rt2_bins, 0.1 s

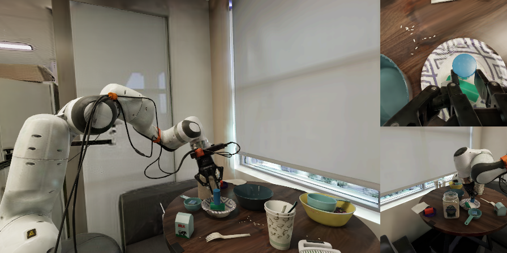R 602 81 98, 7 -46 -88, -91 34 -25, 27. Camera 167 -568 416, 45 89 -5, 89 -45 -4

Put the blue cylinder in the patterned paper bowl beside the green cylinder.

0 128 128 127 128 128 128 255
